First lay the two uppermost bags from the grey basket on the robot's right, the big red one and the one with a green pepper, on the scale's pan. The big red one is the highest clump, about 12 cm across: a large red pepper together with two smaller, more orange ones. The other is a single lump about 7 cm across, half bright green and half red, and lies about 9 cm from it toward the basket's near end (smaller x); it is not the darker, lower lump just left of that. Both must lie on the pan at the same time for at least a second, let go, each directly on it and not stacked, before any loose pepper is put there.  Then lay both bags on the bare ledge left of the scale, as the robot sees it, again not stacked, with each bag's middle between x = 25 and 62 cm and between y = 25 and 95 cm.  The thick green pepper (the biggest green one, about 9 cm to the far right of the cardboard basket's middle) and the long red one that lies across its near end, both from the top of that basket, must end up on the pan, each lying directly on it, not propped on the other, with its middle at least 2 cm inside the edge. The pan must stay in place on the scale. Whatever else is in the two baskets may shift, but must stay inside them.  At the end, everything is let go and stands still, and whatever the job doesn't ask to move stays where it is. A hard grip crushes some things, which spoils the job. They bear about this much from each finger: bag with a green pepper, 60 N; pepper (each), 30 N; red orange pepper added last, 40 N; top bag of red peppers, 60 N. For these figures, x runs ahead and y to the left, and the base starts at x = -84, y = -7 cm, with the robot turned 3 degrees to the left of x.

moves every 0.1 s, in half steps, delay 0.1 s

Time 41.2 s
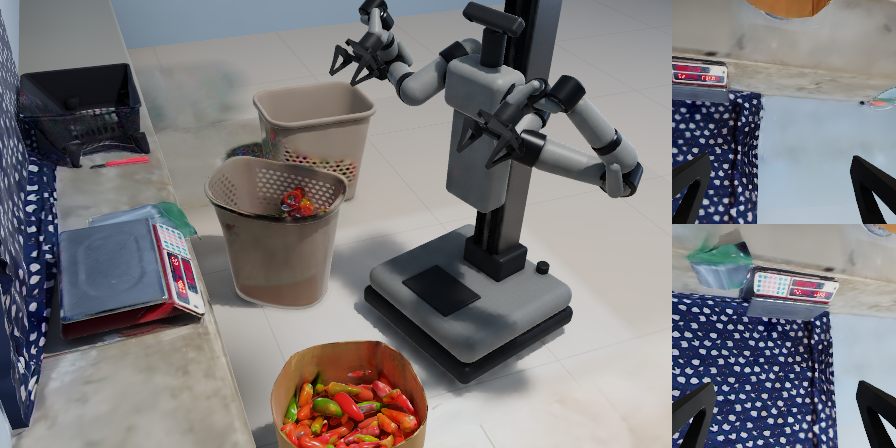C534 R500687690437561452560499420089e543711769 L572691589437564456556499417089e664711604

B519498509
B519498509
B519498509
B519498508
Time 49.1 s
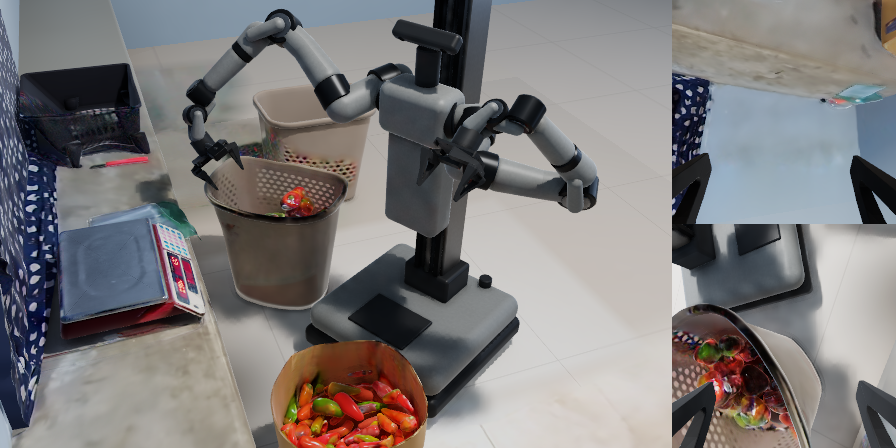C534 R425754674553584488426539446089e464654699 L549691555448564443573499432089e635711590

R542518569537542515500
R542518569534542518500
R545518569531544518500
R545520572530546522500
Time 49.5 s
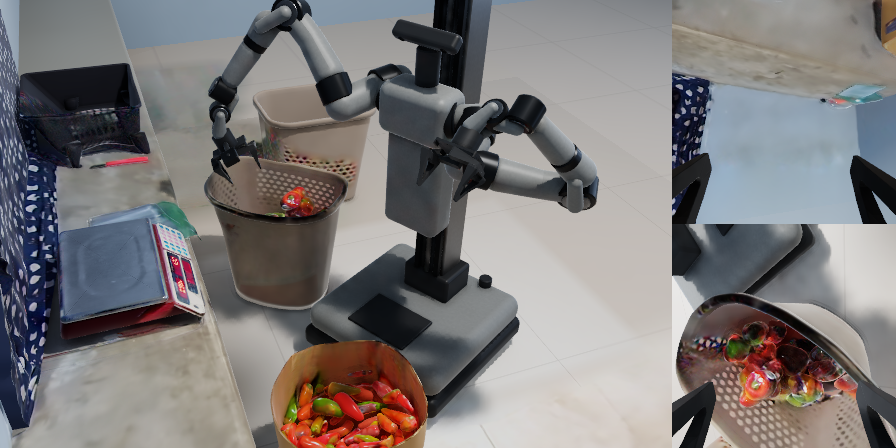C534 R435759688542591496410541482089e470643693 L549691555448564443573499432089e635711590

R548522572527546524500
R548522572525544526500
R548524572524544527500
R549526571519546528500
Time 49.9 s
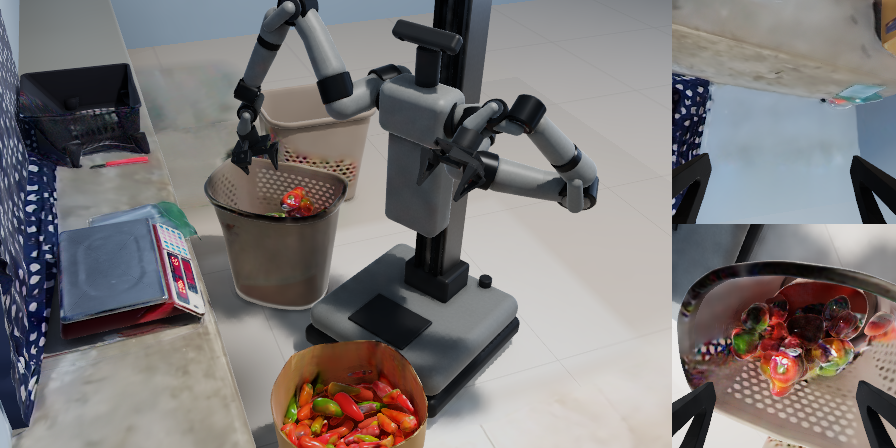C534 R445764703525597502405524520089e474639691 L549691555448564443573499432089e635711590

R551530573515546529500e511506530
R551534573514546531500e506516537
R548546564509544532500
R547552560505542533500
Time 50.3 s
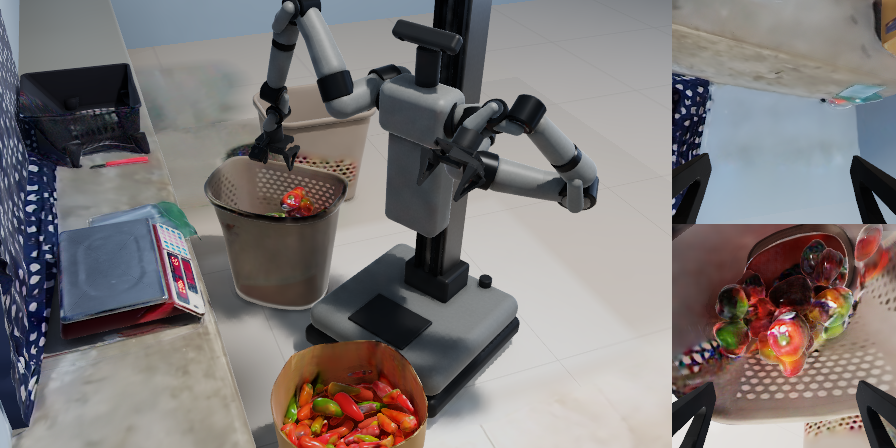C534 R455771720504600509415499552089e475641696 L549691555448564443573499432089e635711590

R538558552501532526500
R526562544500524521500
R509556519499512511500
R508546506
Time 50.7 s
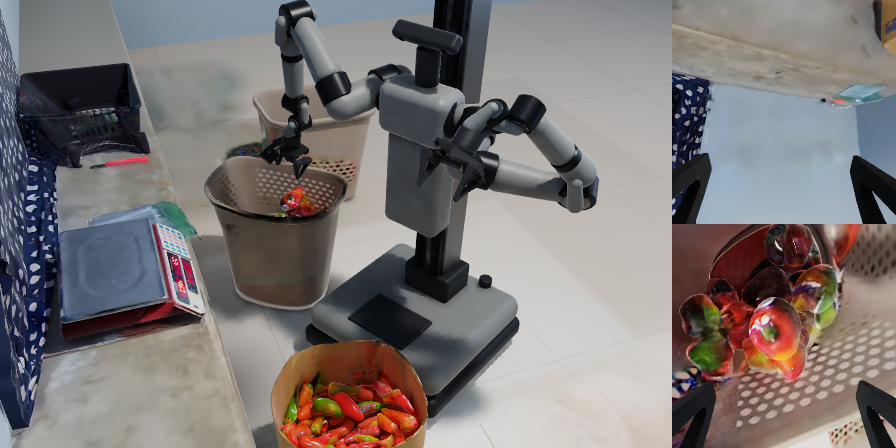C534 R461782730488599511429484569089e472651703 L549691555448564443573499432089e635711590

R499524501
R497508500
hold
hold
